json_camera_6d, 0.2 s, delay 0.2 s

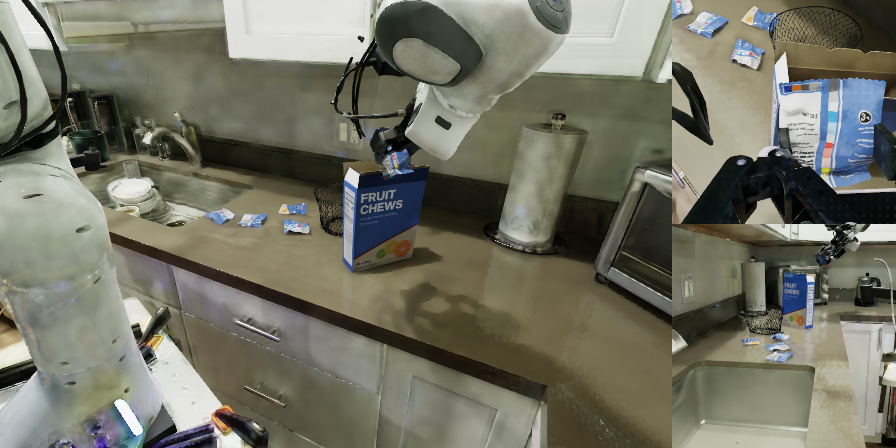R 102 -125 653, -27 23 93, 91 -25 33, 56. Camera 498, 1 -89 -46
{"arm": {"position": [0.102, -0.125, 0.653], "rotation": [-0.309, -0.940, 0.141, 0.911, -0.251, 0.328], "gripper": 0.056}}

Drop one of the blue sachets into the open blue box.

{"arm": {"position": [0.134, -0.128, 0.663], "rotation": [-0.214, -0.972, 0.101, 0.937, -0.175, 0.303], "gripper": 0.015}}
